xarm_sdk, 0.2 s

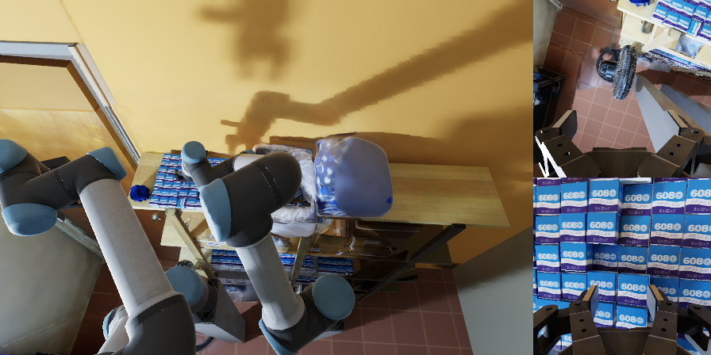R 445 301 50, 13 25 -96, 3 -97 -25, 48. L 163 498 355, 2 0 -100, 33 -95 0, 85. Camera -151 -36 1126, 51 3 -86, 5 -100 0
right.set_servo_cartesian([445.4, 301.2, 50.0, -165.6, -7.9, -0.2])
right.set_gripper_position(484)
left.set_servo_cartesian([162.8, 498.3, 354.8, 179.7, -1.4, 19.0])
left.set_gripper_position(849)

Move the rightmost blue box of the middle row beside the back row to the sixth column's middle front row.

right.set_servo_cartesian([446.7, 303.3, 50.6, -165.5, -7.9, -0.2])
right.set_gripper_position(485)
left.set_servo_cartesian([163.0, 498.4, 354.8, 179.7, -1.4, 19.1])
